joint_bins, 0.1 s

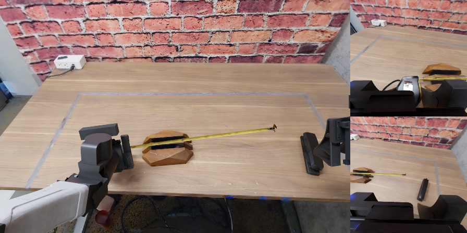R joints -24 72 66 -39 -26 -24, 321 -333 198, 76 13 -64, 17 -98 0, 59. L joints -8 86 34 21 -11 -11, 385 221 55, 86 7 -50, 13 -99 7, 59. Camera 26 22 624, 69 3 -72, 3 -100 -2

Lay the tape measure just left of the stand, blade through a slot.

128 128 128 128 128 128 201 128 132 129 129 128 129 63
